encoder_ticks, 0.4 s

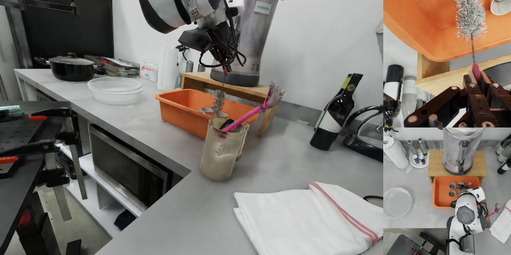R joints -50 34 44 -117 -72 178 47, 707 8 249, 63 15 -76, -11 99 10, 9. Camera 318 -512 299, 43 80 -42, 90 -41 14
1477,2432,2548,718,1229,4069,2584,9

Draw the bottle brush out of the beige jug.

1568,2421,2438,733,1131,4100,2707,0
